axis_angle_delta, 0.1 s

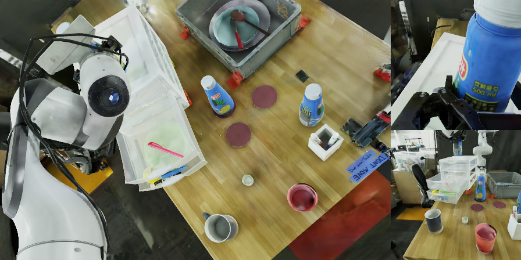R 834 321 435, 60 63 -49, 73 -68 0, 66. Camera 467 -203 979, 26 35 -90, 11 -94 -33

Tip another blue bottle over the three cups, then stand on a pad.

position: -6.7 -6.1 0.2; rotation: 0.02 0.02 1.00 17.8; gripper: 2.6
